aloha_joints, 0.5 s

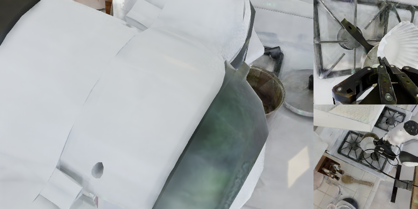R joints -96 13 78 -131 -17 153 91, 576 -170 170, 33 -2 -94, 94 -11 33, 3. Camera -155 -166 852, 68 10 -73, 15 -99 1
[-1.668, 0.232, 1.360, -2.290, -0.300, 2.664, 1.594, 0.03]

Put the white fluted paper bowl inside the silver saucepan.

[-1.514, 0.341, 1.142, -2.127, -0.397, 2.515, 1.536, 0.00]
